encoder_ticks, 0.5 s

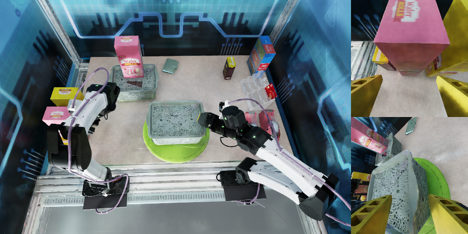R joints 37 43 35 -28 0 53, 217 -139 182, 64 49 -59, -1 -77 -64, 60. L joints -10 89 67 -76 -49 -103, 255 387 166, 3 77 -64, 100 -4 0, 92. Camera -173 33 931, 48 -5 -87, -7 -100 2
2469,2535,2442,1732,2049,2648,60,1930,3060,2806,1180,1492,882,92

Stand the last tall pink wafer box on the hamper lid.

2469,2535,2442,1732,2049,2648,61,1980,3064,2732,1298,1332,949,80
